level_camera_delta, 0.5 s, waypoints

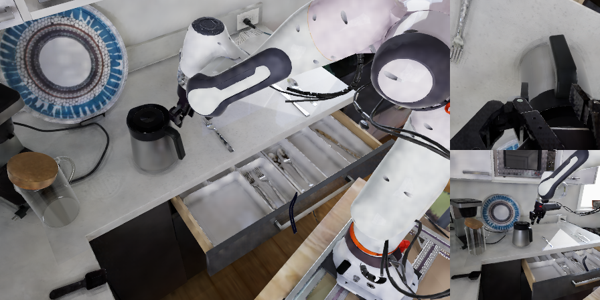R -118 733 752, -24 96 16, -58 -1 -82, 50. Camera 936, 0 76 65, 100 0 0

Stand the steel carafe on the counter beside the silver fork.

R490498484506490508499
